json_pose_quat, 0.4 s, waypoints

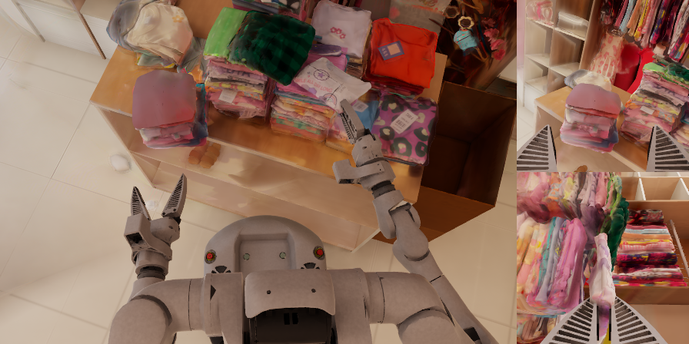R 513 -202 309, 96 29 -2, 2 1 100, 13. L 306 278 316, 94 3 -34, 13 -95 27, 119. Camera -49 48 1365, 34 -1 -94, -4 -100 0
{"right": {"position": [0.513, -0.202, 0.309], "rotation": [0.417, 0.427, 0.574, 0.560], "gripper": 0.013}, "left": {"position": [0.306, 0.278, 0.316], "rotation": [0.073, 0.808, 0.133, 0.570], "gripper": 0.119}}

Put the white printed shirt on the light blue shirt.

{"right": {"position": [0.459, -0.344, 0.312], "rotation": [0.356, 0.362, 0.615, 0.603], "gripper": 0.000}}
